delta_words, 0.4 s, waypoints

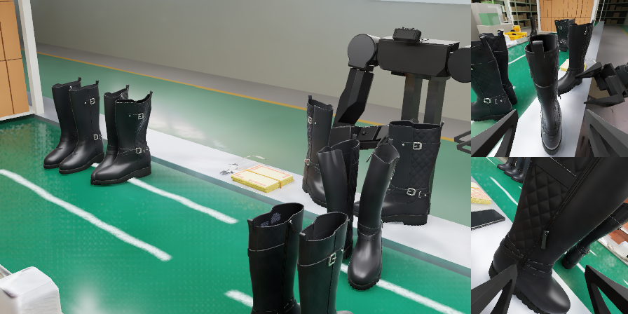R 540 588 1624, -13 12 -99, -86 -50 5, 75. L 666 498 1488, -95 14 27, 28 1 96, 74. Base. Camera 769, 0 34 94, 100 0 0

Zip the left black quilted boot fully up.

R right 6 down 4 tipaway 0 open 1 L right 1 down 2 near 2 tipaway 0 open 1 B500500500
